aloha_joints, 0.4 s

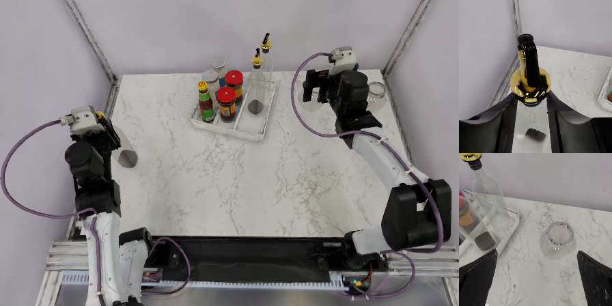R joints 9 82 61 10 0 0, 461 -220 269, 97 18 -19, 18 -98 0, 85. L joints 16 36 38 -2 1 0, 284 386 313, 96 27 0, 27 -96 0, 28. Camera -174 0 949, 49 6 -87, 2 -100 -5
[0.284, 0.634, 0.669, -0.031, 0.013, 0.006, 0.33, 0.163, 1.439, 1.070, 0.173, -0.001, -0.001, 1.00]

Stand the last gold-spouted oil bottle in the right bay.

[-0.108, 0.720, 0.706, 0.002, -0.336, 0.003, 0.00, 0.164, 1.439, 1.070, 0.172, -0.001, -0.001, 1.00]
